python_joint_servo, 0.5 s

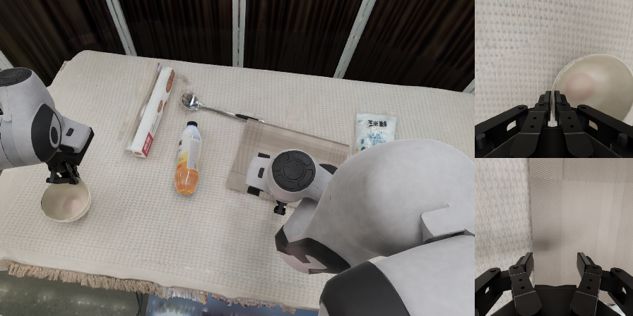R joints 49 15 -29 -150 -41 178 -65, 438 -77 60, 29 -6 -96, 94 -15 30, 56. L joints 16 12 11 -142 6 145 66, 385 462 72, -18 2 -98, -98 -2 18, 5. Camera 104 -4 870, 44 7 -89, 15 -99 0
right.servo_j([0.848, 0.264, -0.515, -2.622, -0.709, 3.100, -1.128])
right.gripper.move(0.056)
left.servo_j([0.274, 0.209, 0.192, -2.471, 0.098, 2.525, 1.144])
left.gripper.move(0.005)

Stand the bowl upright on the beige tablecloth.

right.servo_j([0.872, 0.268, -0.542, -2.613, -0.731, 3.105, -1.074])
left.servo_j([0.298, 0.253, 0.180, -2.448, 0.060, 2.534, 1.206])
left.gripper.move(0.045)
